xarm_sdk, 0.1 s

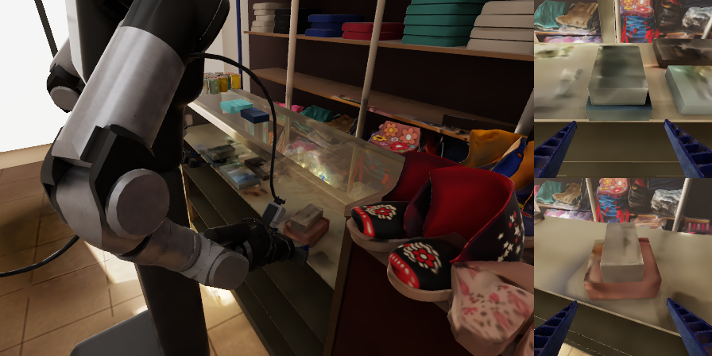R 235 -216 33, 89 28 -35, 30 -95 -1, 102. L 244 379 31, 94 -3 -35, -3 -100 0, 102. Camera -163 -675 553, 50 72 -49, 82 -57 0
right.set_servo_cartesian([235.4, -215.8, 32.6, -178.4, -69.8, 15.8])
right.set_gripper_position(842)
left.set_servo_cartesian([243.6, 378.7, 31.2, 179.4, -69.7, -1.3])
left.set_gripper_position(841)

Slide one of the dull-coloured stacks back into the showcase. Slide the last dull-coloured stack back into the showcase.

right.set_servo_cartesian([229.7, -218.8, 44.8, -179.0, -69.8, 16.3])
right.set_gripper_position(850)
left.set_servo_cartesian([236.0, 379.9, 44.3, 179.9, -69.7, -1.6])
left.set_gripper_position(849)
